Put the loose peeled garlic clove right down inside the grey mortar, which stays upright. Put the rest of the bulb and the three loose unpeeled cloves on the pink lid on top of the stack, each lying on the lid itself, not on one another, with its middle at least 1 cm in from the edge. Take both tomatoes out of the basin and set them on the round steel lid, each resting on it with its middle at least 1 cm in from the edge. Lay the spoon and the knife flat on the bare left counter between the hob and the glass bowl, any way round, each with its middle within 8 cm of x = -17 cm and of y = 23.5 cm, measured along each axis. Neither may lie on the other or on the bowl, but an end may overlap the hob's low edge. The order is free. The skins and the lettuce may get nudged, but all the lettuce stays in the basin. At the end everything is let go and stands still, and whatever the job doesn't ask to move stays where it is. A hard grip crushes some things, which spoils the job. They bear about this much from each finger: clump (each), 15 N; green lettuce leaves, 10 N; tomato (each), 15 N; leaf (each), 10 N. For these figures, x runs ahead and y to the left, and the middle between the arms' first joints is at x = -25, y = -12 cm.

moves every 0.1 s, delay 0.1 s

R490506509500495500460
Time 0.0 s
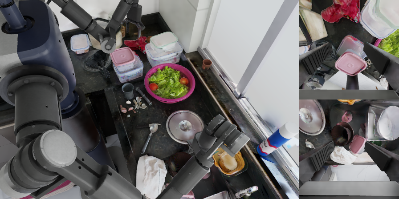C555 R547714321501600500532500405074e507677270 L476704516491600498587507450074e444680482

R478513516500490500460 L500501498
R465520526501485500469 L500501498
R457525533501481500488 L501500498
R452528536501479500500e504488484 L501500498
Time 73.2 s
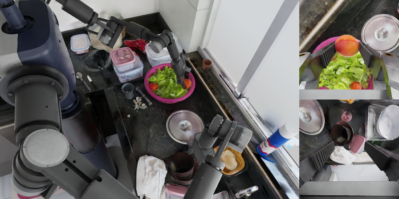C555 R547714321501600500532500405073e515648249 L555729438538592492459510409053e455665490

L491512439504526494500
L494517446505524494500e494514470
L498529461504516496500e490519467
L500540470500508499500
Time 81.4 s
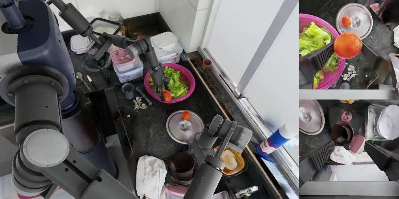C555 R547714321501600500532500405073e515648249 L526730414532592478457493410062e441684480

L522508446497516493500
L522515451497514493500
L517527464498509496500
L512537476499505499500
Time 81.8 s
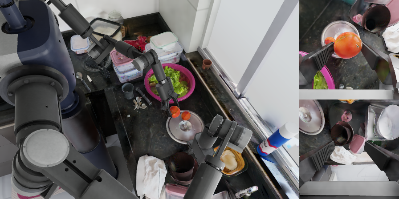C555 R547714321501600500532500405073e515648249 L536735392535587466438495422062e444682471

L508541484
L506544491e494504480
L505537493e498501484
L503527491
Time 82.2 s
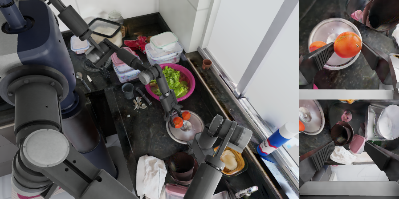C555 R547714321501600500532500405073e515648249 L540752386535587465435495424062e444681465

L505519495
L506513496
L504506499
L502500502
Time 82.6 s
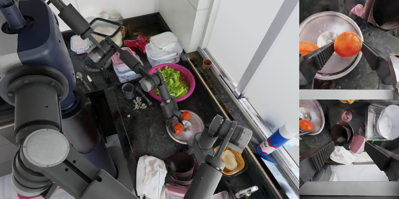C555 R547714321501600500532500405073e515648249 L541760383534587464435494424062e448677464

hold
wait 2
L500500499500500500513
L500500499500500500513
L500500500500500500511
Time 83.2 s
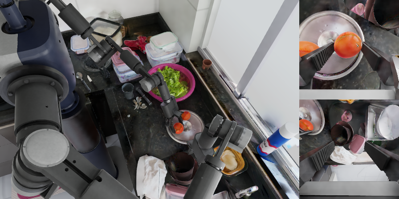C555 R547714321501600500532500405073e515648249 L542760383534587465435495424068e448677464

hold
hold
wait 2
L496488503
L493476507
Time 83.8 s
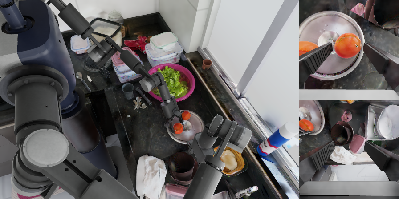C555 R547714321501600500532500405073e515648249 L541759383534587465435495424073e448677464

L493464509e490512508
L492455510e490511505
L493451504
L497448503
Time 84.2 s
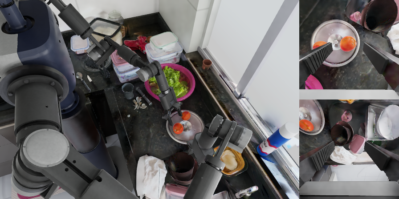C555 R547714321501600500532500405073e515648249 L538743386534587465435495424073e446680468

L500460503
L502472500
L501487500e501499496
L501496500e498502496
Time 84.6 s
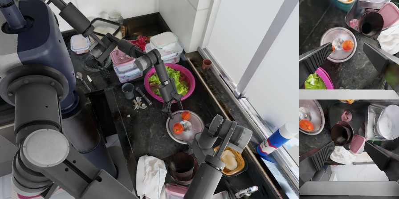C555 R547714321501600500532500405073e515648249 L537729388534587465435495424073e449677469

hold
hold
hold
hold
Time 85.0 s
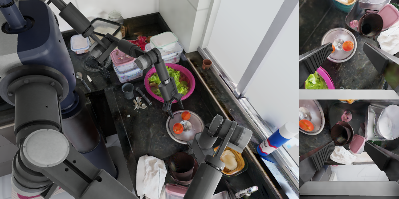C555 R547714321501600500532500405073e515648249 L537728388534587465435495424073e448677469

hold
hold
hold
hold
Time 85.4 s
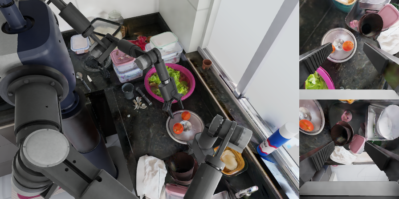C555 R547714321501600500532500405073e515648249 L537728388534587465435495424073e448677469

hold
hold
hold
hold
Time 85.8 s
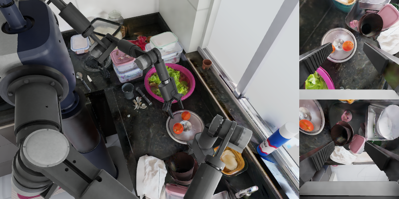C555 R547714321501600500532500405073e515648249 L537728387534587465435495424073e448677469

hold
hold
hold
hold
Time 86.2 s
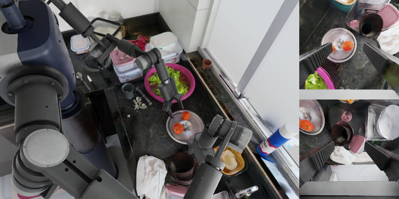C555 R547714321501600500532500405073e515648249 L537728387534587465435495424073e448677469

done
